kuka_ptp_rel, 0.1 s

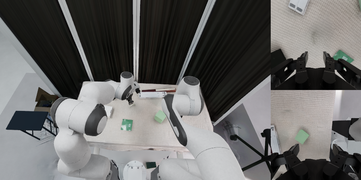R joints 0 -40 1 -153 1 112 45, 328 -242 310, -2 -1 -100, -100 -2 2, 85. L joints -4 11 -16 -131 4 142 -8, 501 74 136, 1 -1 -100, -86 -51 0, 40. Camera -83 -2 1145, 57 2 -82, 5 -100 1

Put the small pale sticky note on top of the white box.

L: PTP_REL {A1 -0.35, A2 1.04, A3 0.21, A4 0.66, A5 0.18, A6 0.31, A7 -0.67}
L: GRIP(40.0)
